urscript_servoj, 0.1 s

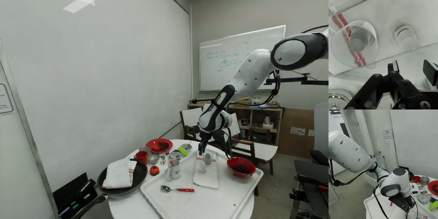R joints -17 51 -1 -100 18 159 -31, 641 -211 141, 17 4 -98, 5 100 5, 40. Camera 405 559 647, 54 -81 -25, -84 -54 -6
servoj([-0.3009, 0.8983, -0.0194, -1.7467, 0.3055, 2.7744, -0.5381])
rq_move(133)

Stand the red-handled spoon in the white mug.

servoj([-0.3775, 0.8010, 0.1810, -2.0360, 0.3429, 3.0635, -0.7234])
rq_move(132)
